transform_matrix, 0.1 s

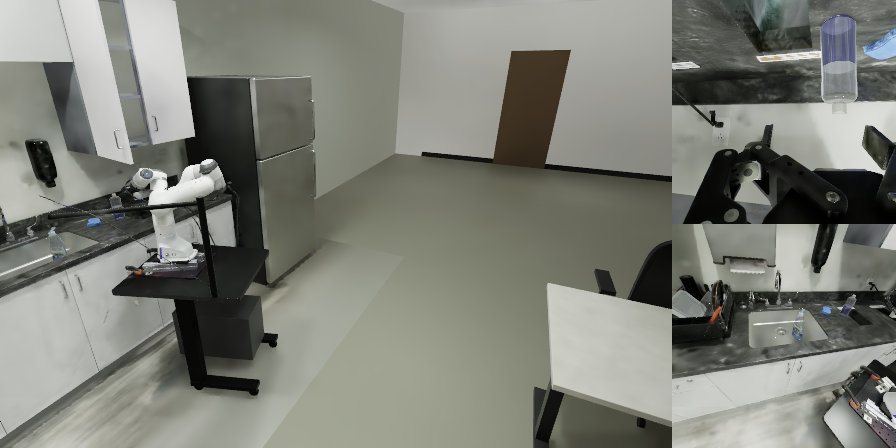R 410 -355 224, 71 -51 -48, 57 82 -2, 88. Camera -1179 1818 972, 10 -91 -39, -99 -11 0
matrix: -0.407 0.570 0.714 0.410 0.256 0.821 -0.510 -0.355 -0.877 -0.025 -0.480 0.224; gripper: 0.088

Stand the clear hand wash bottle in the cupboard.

matrix: -0.339 0.680 0.650 0.461 0.317 0.733 -0.601 -0.316 -0.886 0.002 -0.464 0.173
